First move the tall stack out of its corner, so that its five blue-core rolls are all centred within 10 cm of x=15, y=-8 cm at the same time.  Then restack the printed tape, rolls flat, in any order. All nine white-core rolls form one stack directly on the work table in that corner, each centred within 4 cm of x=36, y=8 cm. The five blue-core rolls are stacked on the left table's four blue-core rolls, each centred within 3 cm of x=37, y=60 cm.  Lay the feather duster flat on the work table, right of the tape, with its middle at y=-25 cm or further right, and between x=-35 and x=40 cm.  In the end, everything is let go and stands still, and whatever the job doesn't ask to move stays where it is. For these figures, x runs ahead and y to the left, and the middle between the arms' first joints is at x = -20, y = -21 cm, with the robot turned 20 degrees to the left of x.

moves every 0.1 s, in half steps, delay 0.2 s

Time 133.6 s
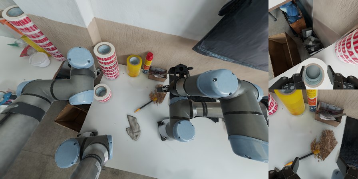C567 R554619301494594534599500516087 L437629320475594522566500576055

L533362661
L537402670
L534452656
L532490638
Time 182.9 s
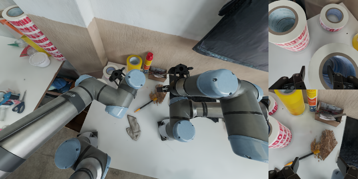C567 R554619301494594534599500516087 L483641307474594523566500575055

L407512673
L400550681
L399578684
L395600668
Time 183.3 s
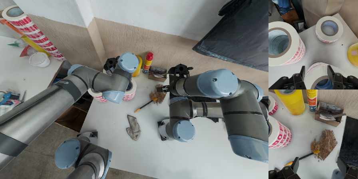C567 R554619301494594534599500516087 L475637323474594523566500575055

L392614652
L382628630
L374638611
L386624586
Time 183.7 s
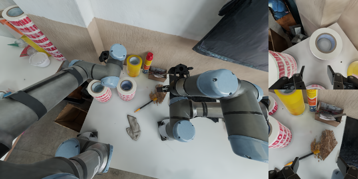C567 R554619301494594534599500516087 L462648344474594523566500575055

L400610564
L431578541
L456550524
L478528511
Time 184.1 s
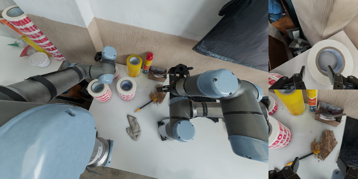C567 R554619301494594534599500516087 L449663356474594523566500575055

L489514505
L496506501
hold
hold
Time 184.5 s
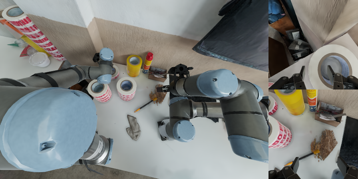C567 R554619301494594534599500516087 L445667358474594523566500575055

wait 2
L503514497
L503532495
L503548495
L503560495
L501568498
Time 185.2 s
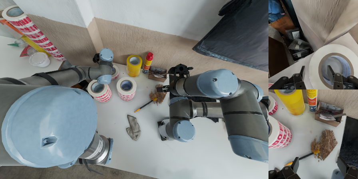C567 R554619301494594534599500516087 L445669358474594523566500575055

L502572500
L500556500
L500540500
L500520500500500500460
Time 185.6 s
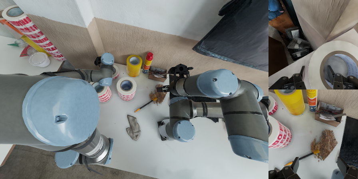C567 R554619301494594534599500516087 L445677357474594523566500575055

L500506500500500500460
L500498500500500500460
L500494500
L504472499500500500460
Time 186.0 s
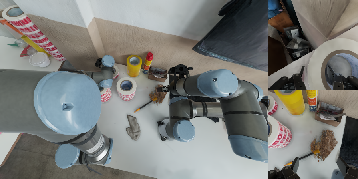C567 R554619301494594534599500516087 L445680357474594523566500575049

L505448497500500500463
L516412490500500500463
L527384485502500500463
L541356474
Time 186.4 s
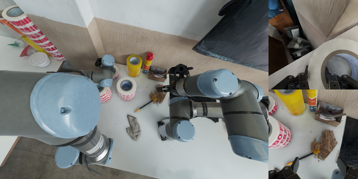C567 R554619301494594534599500516087 L445678356474594522566501575038

L552336465
L559322452
L562316440
L566318423
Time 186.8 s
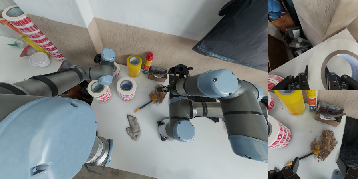C567 R554619301494594534599500516087 L449663354475594522566500575038

L570322410
L579352389
L586382375
L598420356
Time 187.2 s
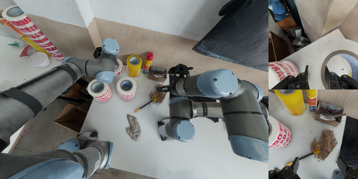C567 R554619301494594534599500516087 L457642345475594522566500575038

L607450340
L611480331
L612498328
L595512353
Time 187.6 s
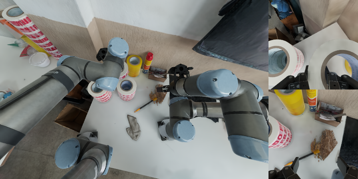C567 R554619301494594534599500516087 L469631329475594522566500575038

L579520379
L551516418
L532510452
L516504474
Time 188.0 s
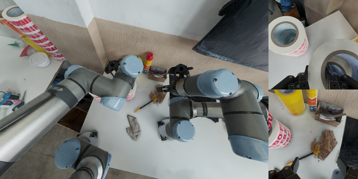C567 R554619301494594534599500516087 L481632311475594522566500575037

L507500488
L503498495
hold
hold
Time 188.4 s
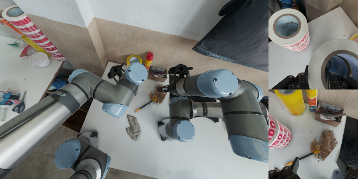C567 R554619301494594534599500516087 L484633306474594522566500575037

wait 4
L499514502
L497526503
L497532503
L499534502
L498528500
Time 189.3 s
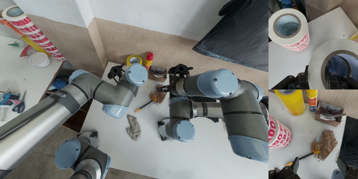C567 R554619301494594534599500516087 L484634306474594523566499575037

L500522500
L500516500498500500517
L500512500498500500517
L500508500498500500517
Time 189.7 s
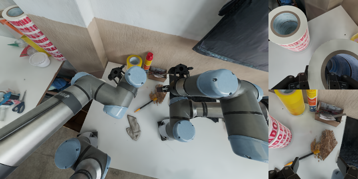C567 R554619301494594534599500516087 L484637306474594523566499575037

L500506500500500500517
L500474500500500500517
L500446500
L481424498
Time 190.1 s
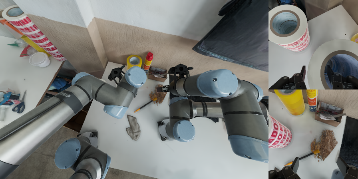C567 R554619301494594534599500516087 L484638306474594523566500575054

L464410496
L411428490
L365448484
L325486479
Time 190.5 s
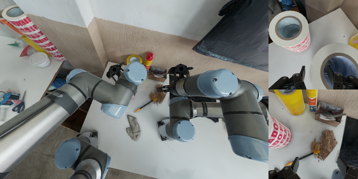C567 R554619301494594534599500516087 L482630306474594523566500575055

L297522475
L289548475
L285564476
L314564477
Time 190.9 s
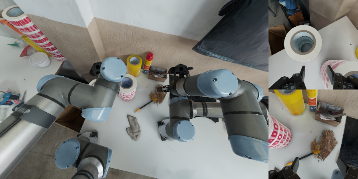C567 R554619301494594534599500516087 L463627304474594523566500575055

L346556480
L396540485
L436526490
L466514494
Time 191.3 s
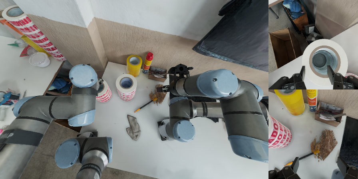C567 R554619301494594534599500516087 L440634302474594523566500575055

L485508497
L494504499
hold
hold
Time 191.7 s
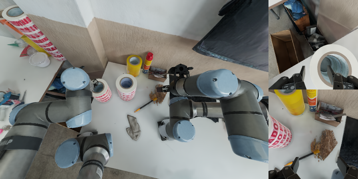C567 R554619301494594534599500516087 L434636301474594523566500575055

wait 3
L500532500
L499566502
L499584502
L498590500
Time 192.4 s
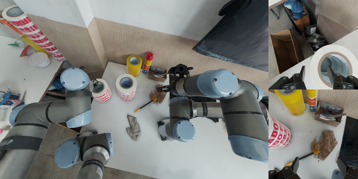C567 R554619301494594534599500516087 L433638301474594523566500575055

L500570500
L500548498
L500526498500500500460
L500510500500500500460
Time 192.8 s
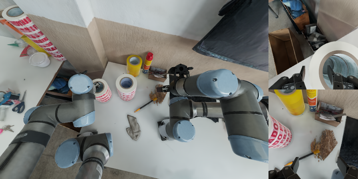C567 R554619301494594534599500516087 L433647301474594523566500575055

L500500500500500500460
L500496500
L503476514498500500460
L508456527498500500467
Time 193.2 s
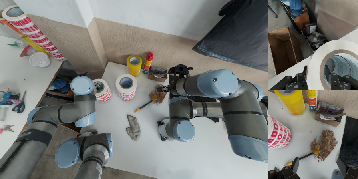C567 R554619301494594534599500516087 L433649301474594523566500575039

L525450580500500500467
L538452627500500500467
L552468673
L563482703
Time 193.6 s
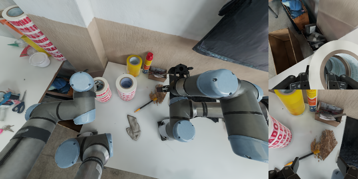C567 R554619301494594534599500516087 L435646305474594522566500575034

L565514711
L567544710
L560590696
L555626684
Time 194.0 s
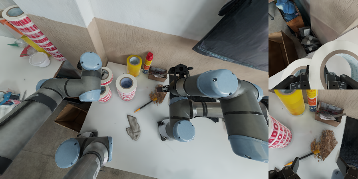C567 R554619301494594534599500516087 L441643327475594522566500575034

L542654673
L532670665
L520654639
L513634616
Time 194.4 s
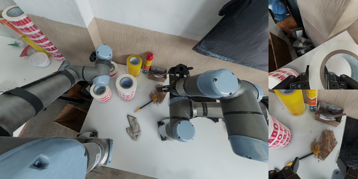C567 R554619301494594534599500516087 L448656349475594522566500575034

L506592579
L503558551
L500530529
L501514514
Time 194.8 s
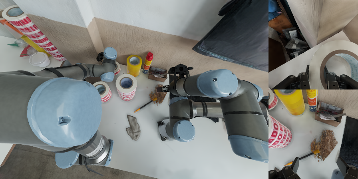C567 R554619301494594534599500516087 L449672364475594522566500575034

L500506508
L501502504
hold
hold
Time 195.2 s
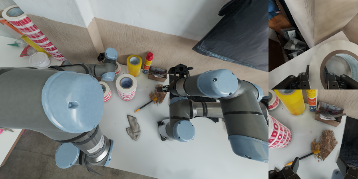C567 R554619301494594534599500516087 L450675366475594522566500575034

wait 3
L498510500
L496520501
L496526501
L496530499
L495526497
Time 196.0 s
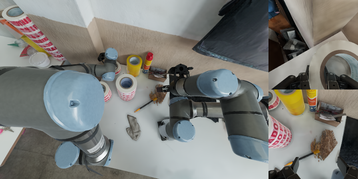C567 R554619301494594534599500516087 L450676367474594523566500575034

L497520497
L498514499500500500521
L498510499500500500521
L498506499500500500521
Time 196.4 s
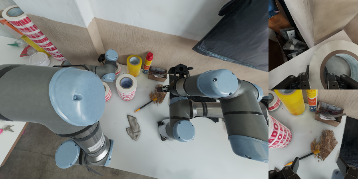C567 R554619301494594534599500516087 L449679367474594523566500575034

L498504499498500500521
L498478499498500500520
L499452496
L496418484
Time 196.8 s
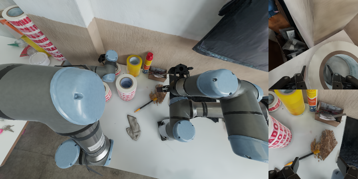C567 R554619301494594534599500516087 L449679367474594523566500575053

L496390474
L484376438
L474366405
L462368371
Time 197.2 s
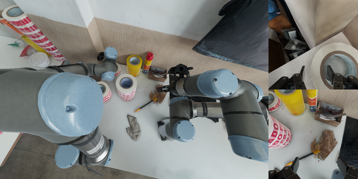C567 R554619301494594534599500516087 L449672365474594522566500575055

L455370348
L452388328
L451406314
L452436302
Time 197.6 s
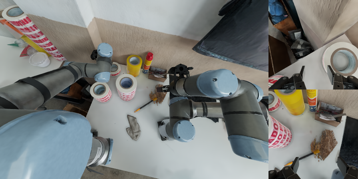C567 R554619301494594534599500516087 L445656352474594522566500575055

L454460293
L456482291
L458498292
L467510323
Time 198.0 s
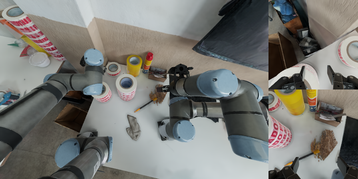C567 R554619301494594534599500516087 L439646329474594522566500575055

L474518354
L483516401
L490512441
L495508468
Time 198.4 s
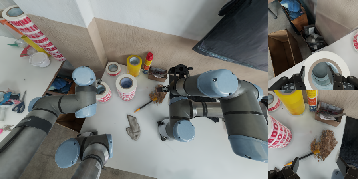C567 R554619301494594534599500516087 L434646307474594522566500575055

L498504484
L500502492
L501502496
hold
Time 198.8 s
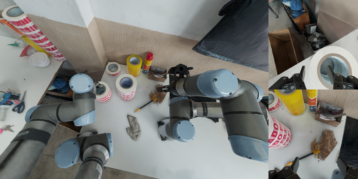C567 R554619301494594534599500516087 L433647302474594522566500575055

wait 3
L502532500
L501564498
L501582498
L501590498
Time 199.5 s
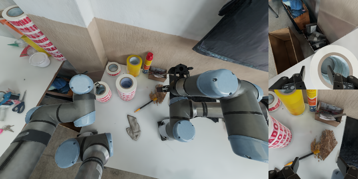C567 R554619301494594534599500516087 L433648301474594522566500575055

L501570498
L502548500
L500524500500500500460
L500508500500500500460
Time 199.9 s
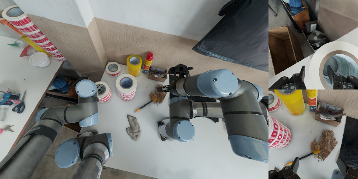C567 R554619301494594534599500516087 L433658301474594522566500575055

L500498500500500500460
L500494500
L503476512500500500460
L505458523502500500466
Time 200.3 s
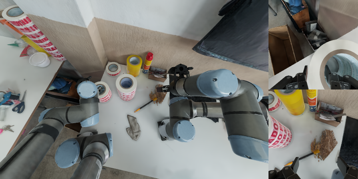C567 R554619301494594534599500516087 L434660301474594522566500575039

L517450566502500500466
L528448602502500500466
L540462645
L548474674
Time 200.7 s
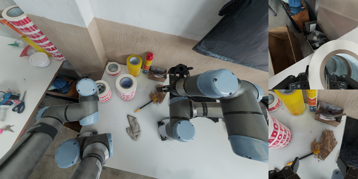C567 R554619301494594534599500516087 L434657303475594522566500575035

L555492693
L558506704
L558528706
L556544707
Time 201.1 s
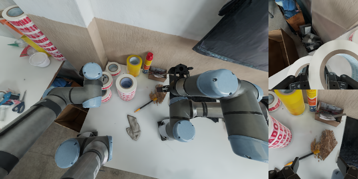C567 R554619301494594534599500516087 L439653322475594522566500575035

L550558700
L543568695
L532562665
L523554636
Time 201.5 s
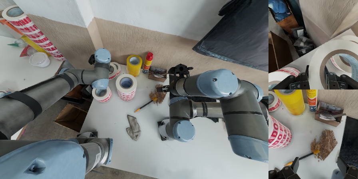C567 R554619301494594534599500516087 L446657346475594522566500575035

L515538593
L510524559
L506512534
L502506518
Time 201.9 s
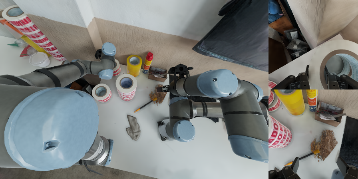C567 R554619301494594534599500516087 L449664363475594522566500575035

L500502510
L499500506
L501498504
hold
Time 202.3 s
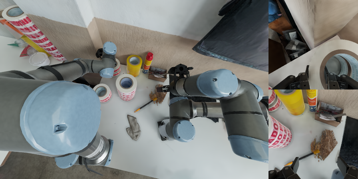C567 R554619301494594534599500516087 L450665366475594522566500575035

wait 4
L498512499
L498524499
L498530499
L498536499
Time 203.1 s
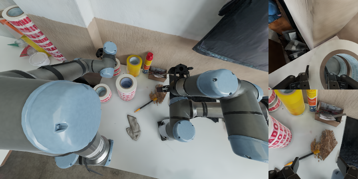C567 R554619301494594534599500516087 L450665367475594523566500575035

L498530499
L498524499
L498516499500500500520
L498512499500500500520
